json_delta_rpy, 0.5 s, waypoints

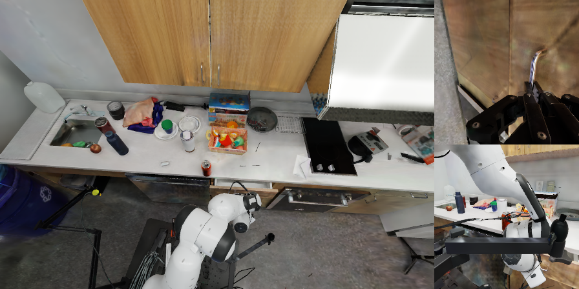R 584 -138 84, 67 9 -74, 71 22 67, 8. Camera 188 -96 1340, 49 18 -85, 36 -93 1

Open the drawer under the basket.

{"arm": {"position": {"x": -65.6, "y": -18.9, "z": -2.0}, "rotation": {"roll": -1.5, "pitch": 5.6, "yaw": 0.1}, "grip": 0.00}}
